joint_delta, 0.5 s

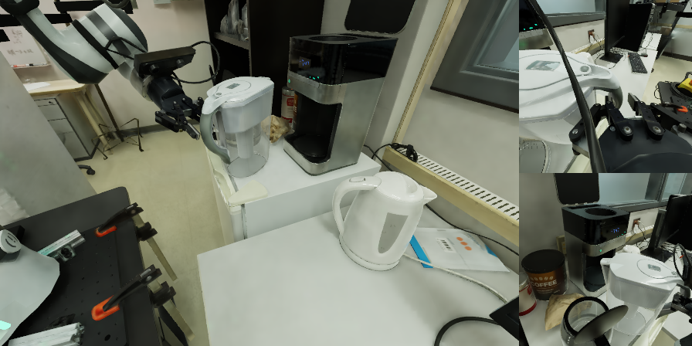R joints 27 10 15 -138 -60 102 -29, 419 97 184, 31 -83 -46, -93 -36 2, 40. Camera 294 -375 414, 41 68 -61, 85 -53 -2

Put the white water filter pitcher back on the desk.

R502518495513490495514501
